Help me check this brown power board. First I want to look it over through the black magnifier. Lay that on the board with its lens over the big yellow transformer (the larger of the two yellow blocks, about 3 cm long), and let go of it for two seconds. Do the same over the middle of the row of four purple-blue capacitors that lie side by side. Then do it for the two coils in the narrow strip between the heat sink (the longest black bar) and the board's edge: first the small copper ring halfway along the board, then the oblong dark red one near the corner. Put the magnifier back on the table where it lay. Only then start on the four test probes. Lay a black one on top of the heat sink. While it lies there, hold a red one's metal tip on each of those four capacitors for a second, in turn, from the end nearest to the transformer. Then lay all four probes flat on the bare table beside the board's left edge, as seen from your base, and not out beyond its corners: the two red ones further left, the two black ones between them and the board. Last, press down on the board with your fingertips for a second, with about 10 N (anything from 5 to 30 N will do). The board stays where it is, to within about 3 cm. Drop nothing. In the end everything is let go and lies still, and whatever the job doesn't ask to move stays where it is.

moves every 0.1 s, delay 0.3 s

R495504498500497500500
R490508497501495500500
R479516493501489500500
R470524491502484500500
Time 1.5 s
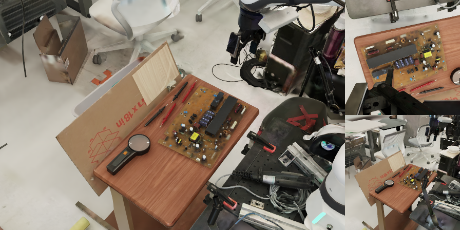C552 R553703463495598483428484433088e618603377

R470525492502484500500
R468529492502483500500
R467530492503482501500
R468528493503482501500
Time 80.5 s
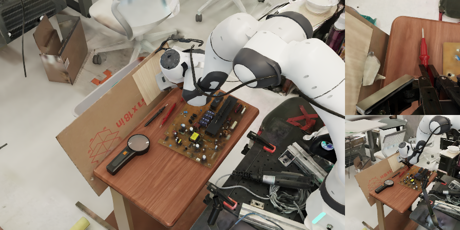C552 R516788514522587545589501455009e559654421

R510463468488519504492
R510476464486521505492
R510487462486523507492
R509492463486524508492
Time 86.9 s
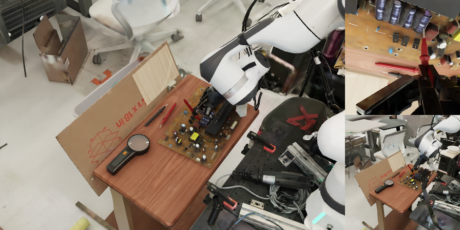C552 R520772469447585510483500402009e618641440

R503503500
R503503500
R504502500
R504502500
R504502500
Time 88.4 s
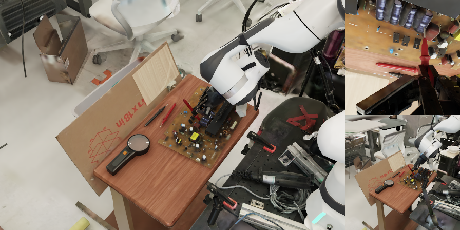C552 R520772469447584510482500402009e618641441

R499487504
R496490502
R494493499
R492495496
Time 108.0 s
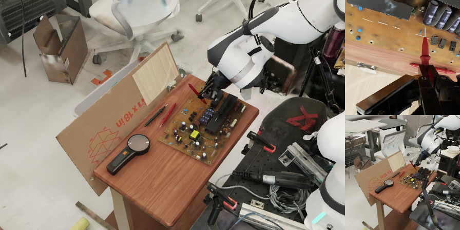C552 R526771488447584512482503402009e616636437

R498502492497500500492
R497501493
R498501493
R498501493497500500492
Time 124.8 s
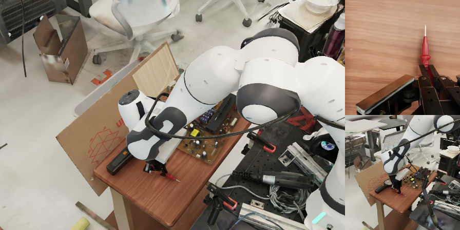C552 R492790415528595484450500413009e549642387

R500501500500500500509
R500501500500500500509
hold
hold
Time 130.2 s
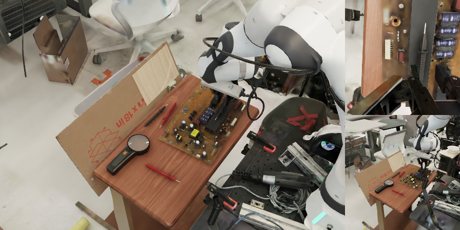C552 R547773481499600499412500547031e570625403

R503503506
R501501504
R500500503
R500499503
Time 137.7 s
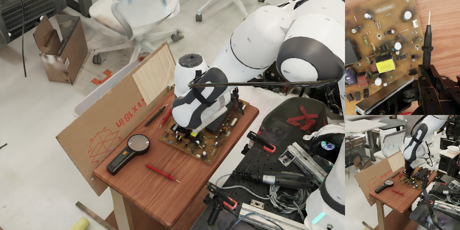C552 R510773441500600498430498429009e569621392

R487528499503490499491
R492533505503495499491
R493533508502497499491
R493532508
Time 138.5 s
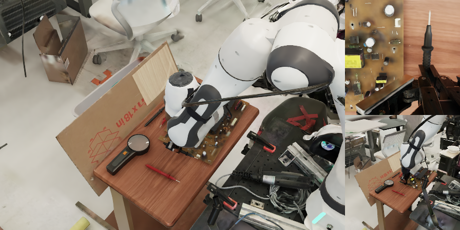C552 R504781433500600499449499414009e563626392

R492518505
R492518505
R493519505
R493520505
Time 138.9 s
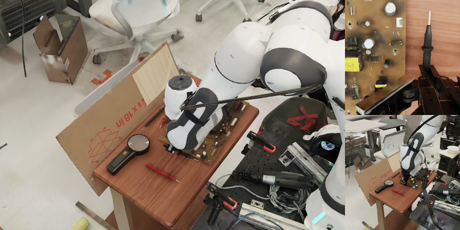C552 R504785433500600499450499413009e561629394

R493518504
R493516504
R493513504
R493511504
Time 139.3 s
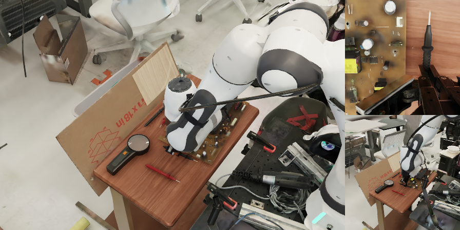C552 R504787434500600499450499413009e560630394

R493510504
R493510504
R495510503
R496508502
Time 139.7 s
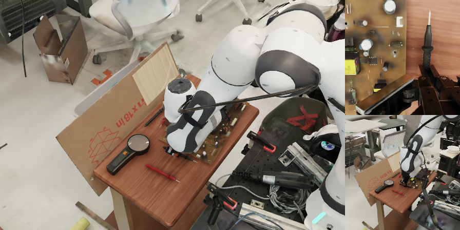C552 R504788434500600499450499413009e559631395

R498505501
hold
hold
R501498499
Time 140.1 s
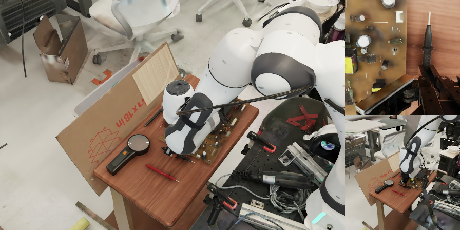C552 R503791435500600500450500413009e558633395

R501498499
R501498499
R501498499
R501498499
R501498499
R501498499
R501498499
R501498499500501500514
R501498499500501500508
R501498499500501500508
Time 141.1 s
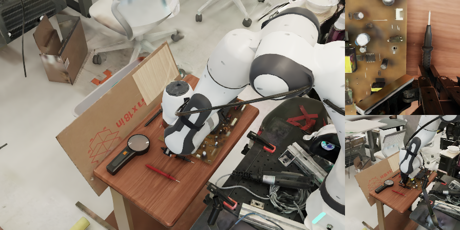C552 R502791435500600500450500413009e557634395

R501498499
R501498499
R502499499
R502499499
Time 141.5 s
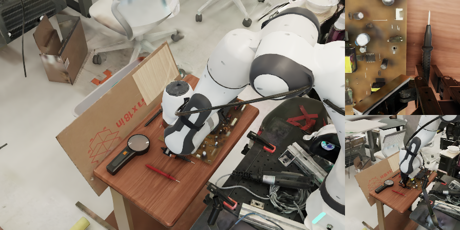C552 R502791435500600500450500413017e557634395

R502500499
R502500499
R502500499
hold
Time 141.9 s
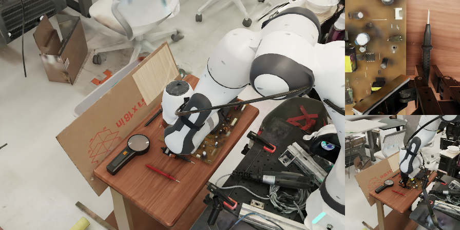C552 R502791435500600500449500414017e557634395

R501492500
R500484500
R499464501500498500500
R500447502
R498447509500490498500
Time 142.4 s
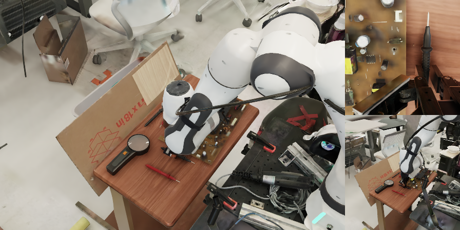C552 R502790435500600500449500414017e558633395

R496454515500482498500
R495472522500475498500
R493488528500471498500
R490499533501470497517
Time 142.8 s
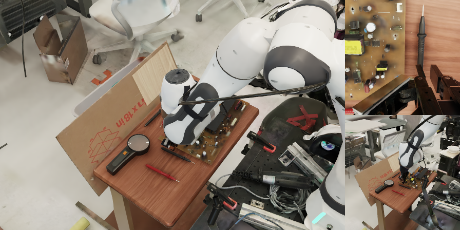C552 R500778436498600500452499412017e563627393

R486505535500469497517
R482508535500469497514
R480510535500468498500
R479511536500468498500
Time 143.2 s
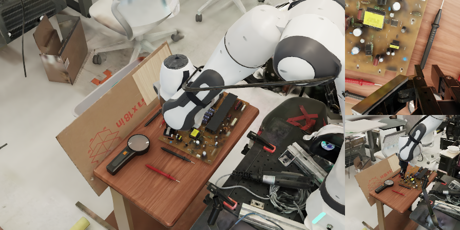C552 R499771442498600500475500403025e567624395

R479512536500468498500
R479512537500468498500
R479512537500469498500
R479512537500469498500
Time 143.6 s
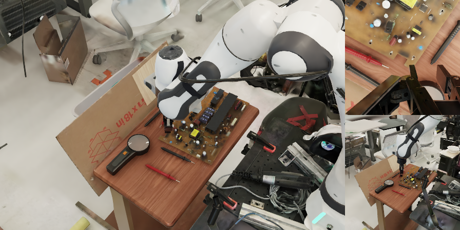C552 R495770451498600500504500400034e567626400

R479512537500469498500
R479512537500468498500
R479512537500468498500
R479514537500468498500
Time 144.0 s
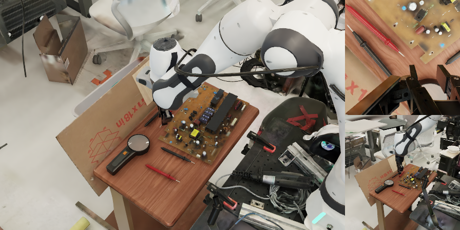C552 R491770459498600500533501405034e566631406

R479516536500470498500
R483516528500477498500
R486521523500482498500
R489524518500485498500
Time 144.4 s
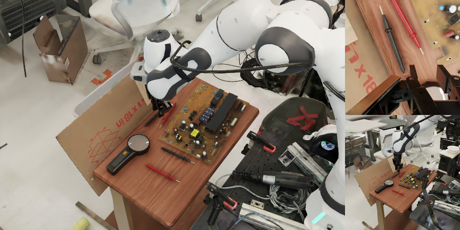C552 R486770468498600500559501419034e565636412

R490526516500487498500
R492525515500489498500
R493523514500491498500
R495521512500493498500
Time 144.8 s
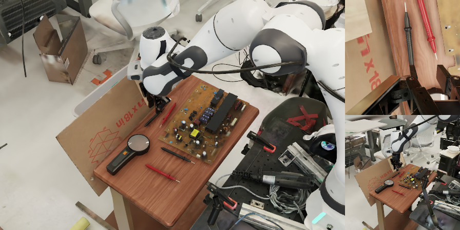C552 R483773473498600500571501430034e564641416

R496520510500494498500
R497520508500495498500
R497520507500496498500
R497518507500497499500
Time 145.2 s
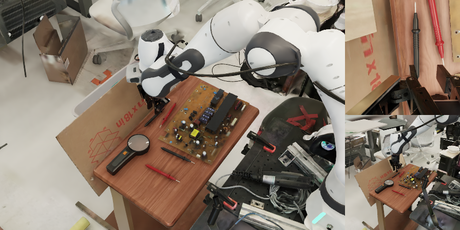C552 R482777475499600500575501434034e562644417

R497515507500497499500
R497513507500497499500
R497511507500497499500
R497511507500497499500
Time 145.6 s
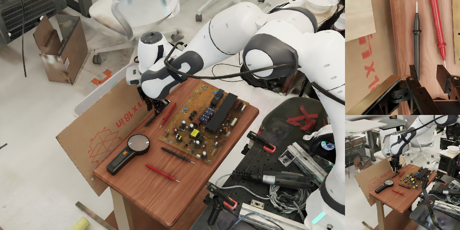C552 R482779475499600500576500435034e562646418

R497511507500497499500
R498511506500497499500
R499508504
R499504502
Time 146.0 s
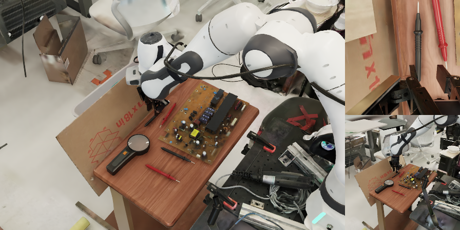C552 R481780475499600500576501435034e561647418

hold
R499498500
R500497499
R501498499
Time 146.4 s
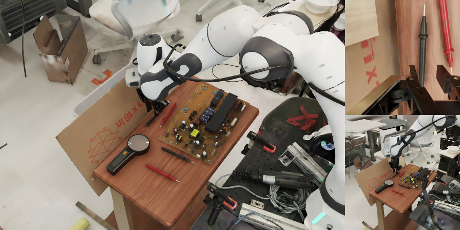C552 R481783477500600500577500437034e561650420

R502499499
R502499499
R502499499
R502499499
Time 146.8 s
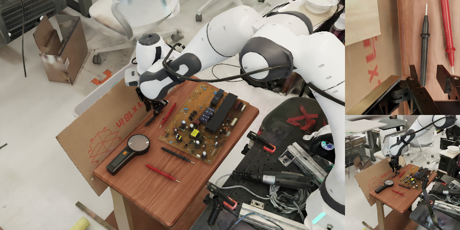C552 R481782477500600500578500437034e560650420

R502499499
R502499499
R502503498
R502507498
R502512498
R502516498
R501515499
R499515500501499501500
R497514502
R496514503
R495512504
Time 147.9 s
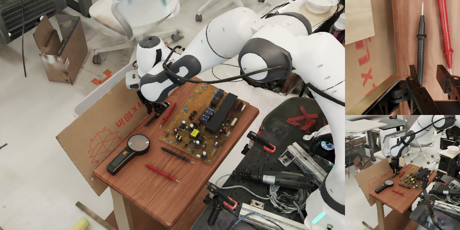C552 R482785476501600499578498437034e560651420

R494513504
R493513505502499502500
R493512505502499502500
R492510506502500503500
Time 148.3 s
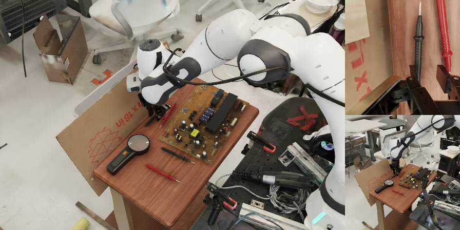C552 R483788475502600498578497437034e560653421

R491508506502500503500
R491506506502500503500
R491505507502500503500
R491505507502500503500
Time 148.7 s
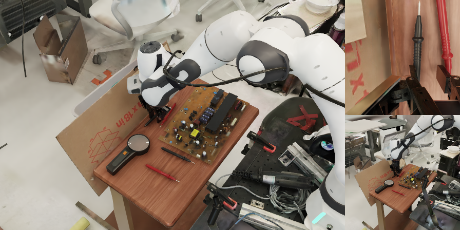C552 R483790475503600498578497438034e559654421

R492505506502500503500
R493505505
R496505503
R498503502
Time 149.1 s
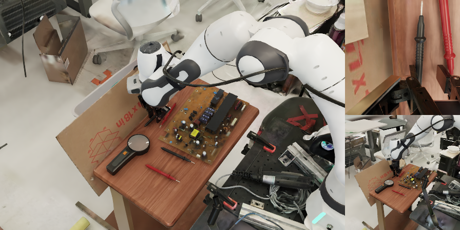C552 R482790475502600499578498438034e559654421

hold
hold
hold
hold
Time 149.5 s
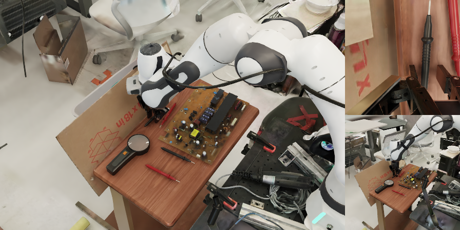C552 R481792476500600500578500438034e559656421

hold
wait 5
R501499499500500500466
R501499499500500500466
R501499499500500500469
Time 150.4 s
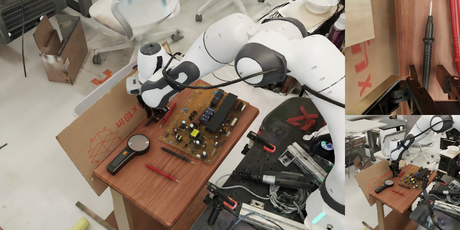C552 R481792476500600500578500438034e559656421

R501499499500500499480
R501499499500500499490
R501499499500500499491
R501499499500500500491
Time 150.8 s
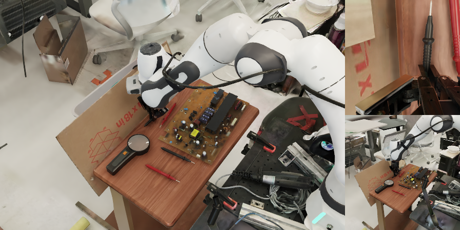C552 R481791477500600500578500438010e559656421

R501499499500500500491
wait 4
R501492499
R501485499
R501465498
R502448498
R506445489499507499491
R510448480498513498491
